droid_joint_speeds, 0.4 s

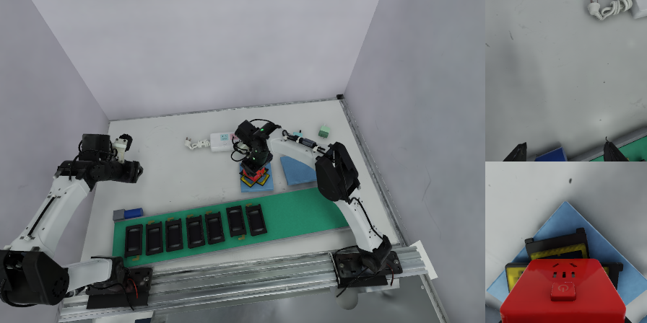R joints 43 135 115 -61 0 0, 369 -61 68, 12 12 -99, 68 -73 0, 60. L joints -6 70 60 -46 5 6, 313 353 205, 53 -14 -84, -24 -97 1, 63. Camera -180 -6 967, 55 -1 -84, -6 -100 -3

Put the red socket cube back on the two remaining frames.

[0.00, -0.04, -0.03, 0.03, 0.01, 0.00, 0.08, 0.00, 0.00, 0.00, 0.00, 0.00, 0.00, 0.34]
